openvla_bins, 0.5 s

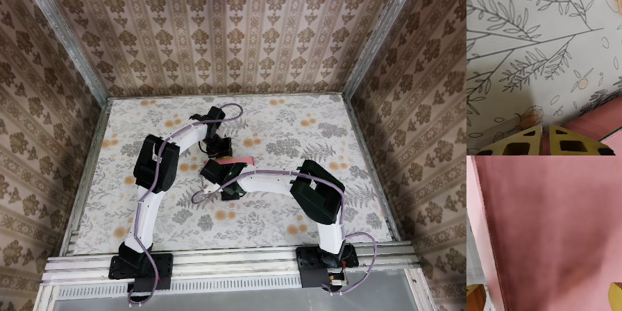R -14 97 982, -4 4 100, -9 -100 3, 76. L -21 4 1061, 44 47 76, 90 -21 -39, 0. Camera 935, 1 -52 -86

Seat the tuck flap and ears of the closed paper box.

129 131 121 141 127 129 208 128 128 128 128 128 128 0
